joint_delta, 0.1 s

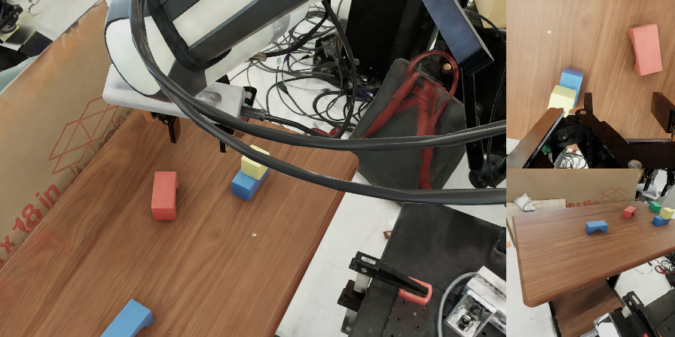R joints 4 25 -16 -115 9 139 58, 593 -118 103, 0 1 -100, 97 25 0, 61. Camera 299 291 707, 28 -53 -80, -88 -47 0

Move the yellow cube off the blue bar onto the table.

R509451469429496519571499
